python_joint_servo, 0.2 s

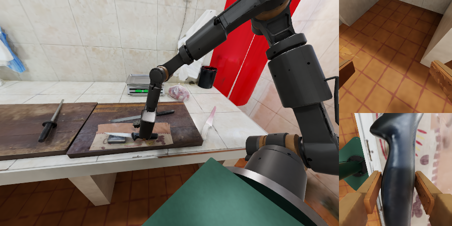R joints 52 80 113 96 -26 37 -21, 412 -200 88, 13 15 -98, 77 -64 1, 31. L joints -83 -89 106 -103 19 46 -21, 536 426 -298, 73 1 -68, -1 -100 -3, 72. Base. Head -40 37. Camera 87 -36 477, 59 -55 -59, -64 -76 7
right.servo_j([0.900, 1.402, 1.975, 1.684, -0.455, 0.647, -0.371])
right.gripper.move(0.031)
left.servo_j([-1.455, -1.545, 1.842, -1.796, 0.325, 0.806, -0.364])
left.gripper.move(0.072)
base.move(0.000, 0.000, 0.000)
head.move(-0.703, 0.649)

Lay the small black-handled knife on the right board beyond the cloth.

right.servo_j([0.875, 1.409, 1.974, 1.677, -0.455, 0.622, -0.371])
right.gripper.move(0.000)
head.move(-0.702, 0.649)
